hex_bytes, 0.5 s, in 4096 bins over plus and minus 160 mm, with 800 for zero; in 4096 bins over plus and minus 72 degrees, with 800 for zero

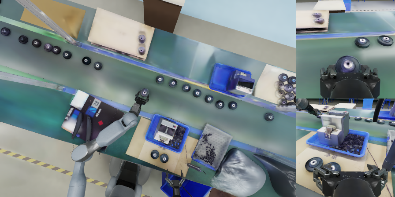R 208 985 -511, 2 58 81, 100 1 -4, 103. L -30 1028 99, 31 65 70, 92 0 -40, 74. Camera 1082, 0 100 5, 100 0 0

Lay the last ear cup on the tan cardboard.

8008008008008008000005BF90B4207548048A8AD4
